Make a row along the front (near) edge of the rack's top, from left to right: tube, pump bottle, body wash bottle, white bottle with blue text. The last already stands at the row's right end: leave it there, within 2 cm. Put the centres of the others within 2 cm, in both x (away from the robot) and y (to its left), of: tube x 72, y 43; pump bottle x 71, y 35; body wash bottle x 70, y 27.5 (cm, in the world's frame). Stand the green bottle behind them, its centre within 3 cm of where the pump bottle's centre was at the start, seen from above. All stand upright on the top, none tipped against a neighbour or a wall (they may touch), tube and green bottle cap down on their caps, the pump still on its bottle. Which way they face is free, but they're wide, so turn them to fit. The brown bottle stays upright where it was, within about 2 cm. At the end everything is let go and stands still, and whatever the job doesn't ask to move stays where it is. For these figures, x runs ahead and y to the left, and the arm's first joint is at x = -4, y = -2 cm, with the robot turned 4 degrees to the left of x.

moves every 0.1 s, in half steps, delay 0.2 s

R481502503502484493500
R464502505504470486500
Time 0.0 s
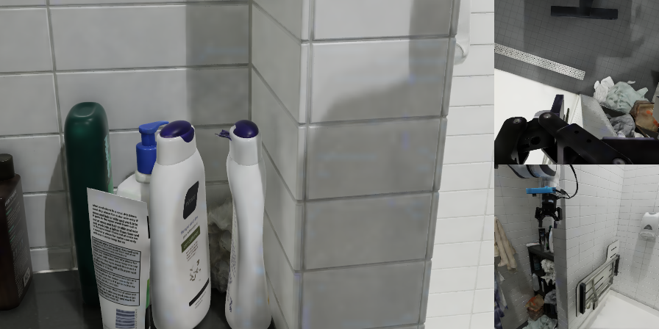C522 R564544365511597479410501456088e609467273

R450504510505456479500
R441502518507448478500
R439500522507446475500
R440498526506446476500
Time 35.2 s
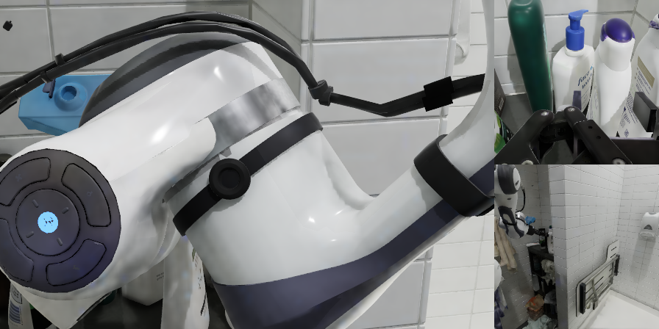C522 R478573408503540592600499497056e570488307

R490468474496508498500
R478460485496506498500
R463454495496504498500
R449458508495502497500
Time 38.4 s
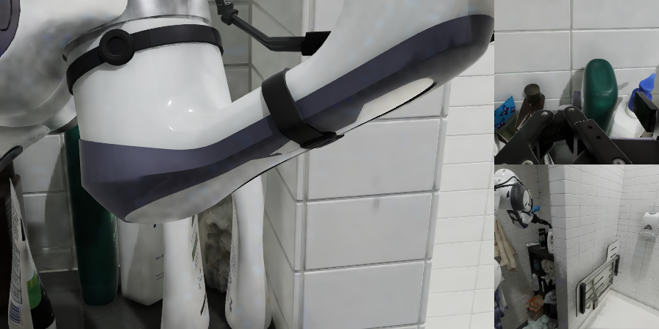C522 R454557427494544589600499507056e562502317

R499496496
R502498496
R503500497
R504500499
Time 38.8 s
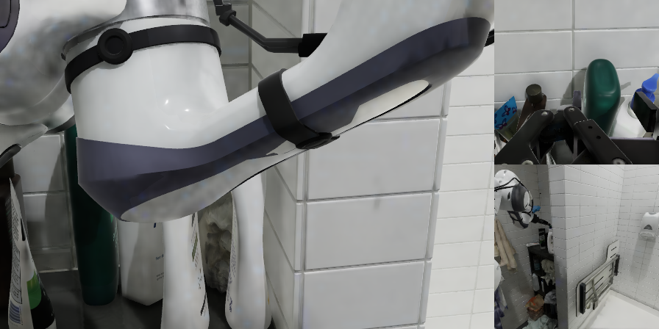C522 R454557427493545589600500507056e562502318

R504500499
R504500499
R503500497
R503500497
R502506511500502500508
R501514528499502499508
R499520538499504499506
R496522547
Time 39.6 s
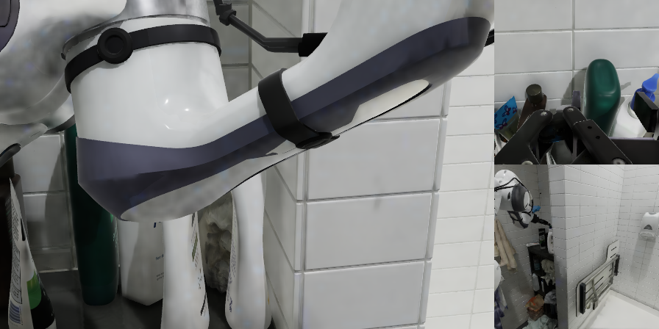C522 R454557428494545589600500507064e562503318

R491526553
R488528556501500501500
R486520545
R485518543
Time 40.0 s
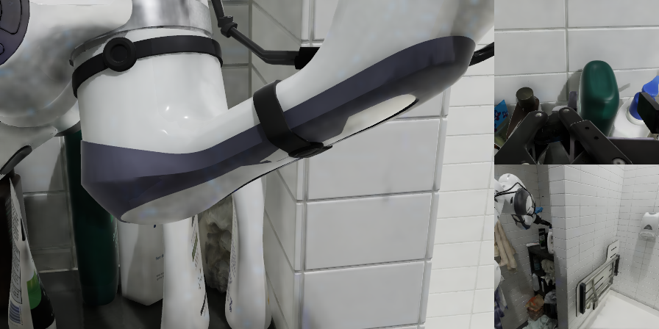C522 R455560434496546589600499506064e561507321

R484514539504496502500
R484512536504496502500
R485510532504496502500
R487508530
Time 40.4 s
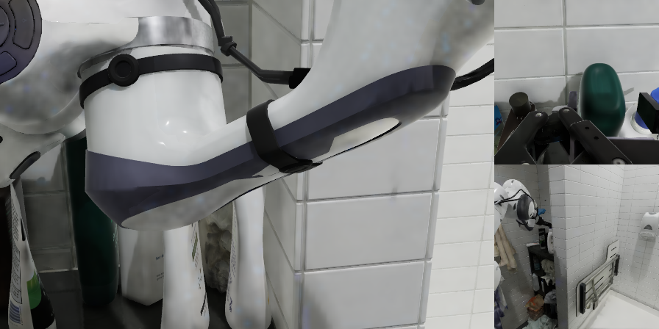C522 R455563438495546588600499506064e560512323

R487506528504496502500
R487506528506496500500
R487506528506496500500
R487506525506496500500
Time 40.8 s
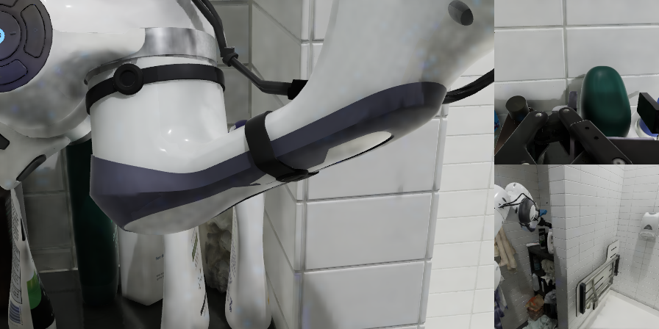C522 R454565441494546588600499507064e559514324

R486504520506496500500
R488500516
R489498512
R491496511
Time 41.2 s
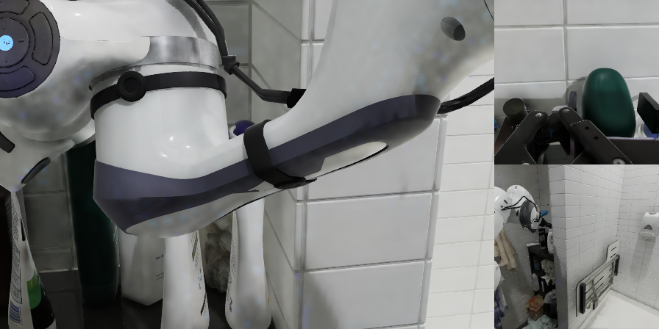C522 R454566443493546588600499508064e558517325

R490496509
R491496508
R491496508
R493498504
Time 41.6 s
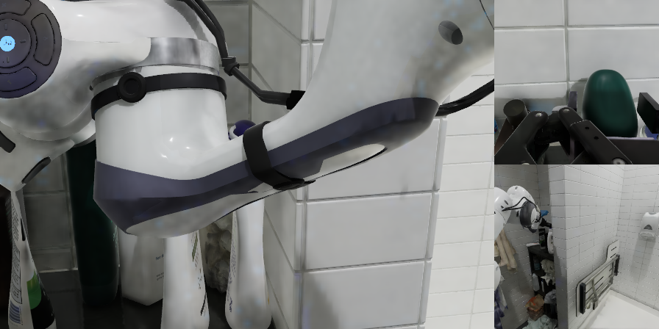C522 R454566444493546589600500509064e558518326

R494498502
R494498500
R497496500
hold
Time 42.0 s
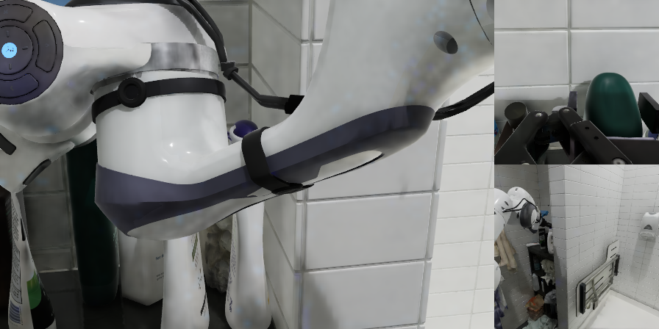C522 R453566445492544589600499509064e558519326

hold
R504500499
R504502499
hold
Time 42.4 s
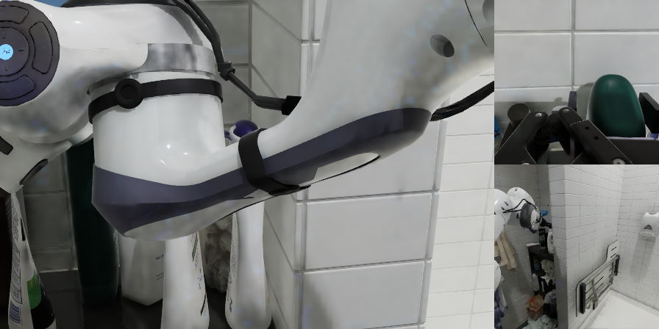C522 R452566445492544590600499510064e557519326

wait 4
R503502497499500501460
R503500497499500501460
R503500497499500499460
R501500499499500499460
R501498499499500499460
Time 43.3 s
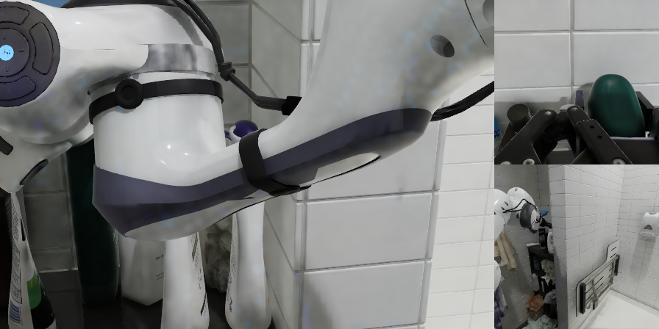C522 R452566445492544590600500509048e557519326

R501498499499500499460
R501492499499500499460
R501484499
R501474499
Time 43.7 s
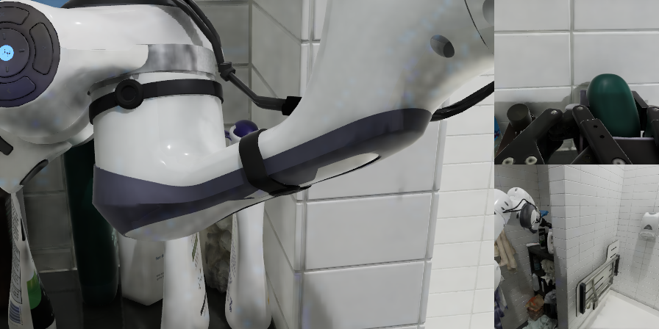C522 R452566445492544590600500509044e557519326

R501462499
R503456500
R503454500
R504462499
R504472499
R503480497
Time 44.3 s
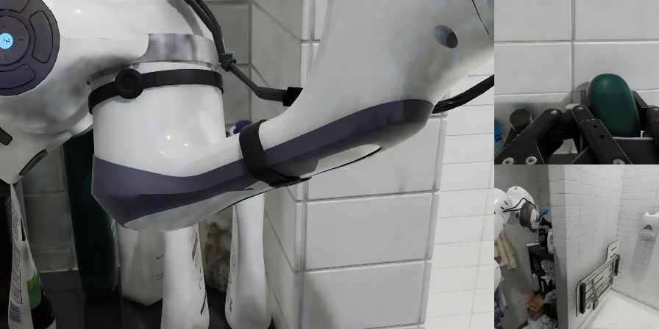C522 R452563445491543590600500510044e558518325

R503482497
R503484497
R503484497
R504482499
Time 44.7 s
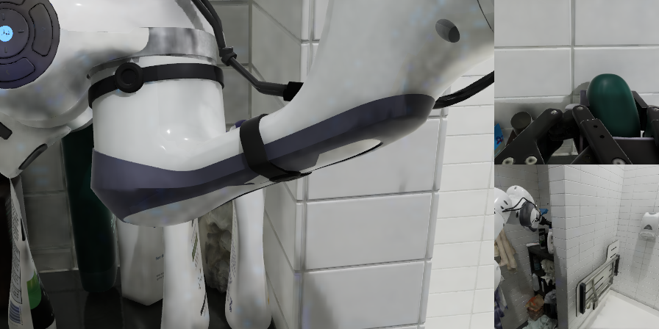C522 R452562445492543590600499510044e558517325

R503486500
R501492501
hold
hold
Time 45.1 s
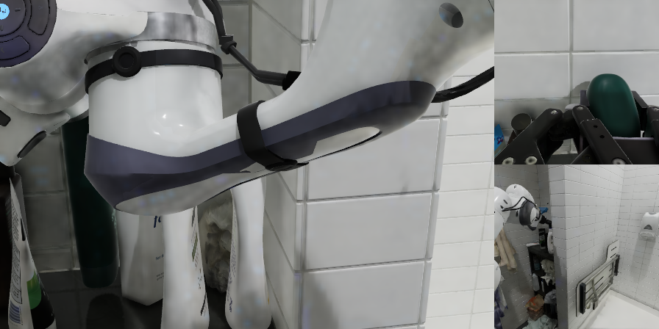C522 R453559444492544589600499509044e558517325

R499504501
R499504501
R499504501
R499504501
R499504501
R499504501
R499504501
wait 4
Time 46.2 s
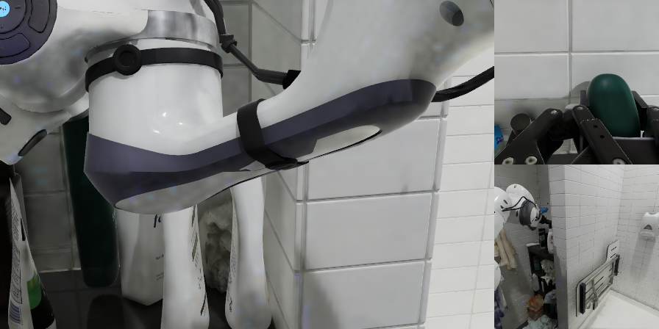C522 R453560444492545589600499509044e558517325

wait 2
R486498496
R474500491501498501490
R463504485
R458508483500496500490
R467506487
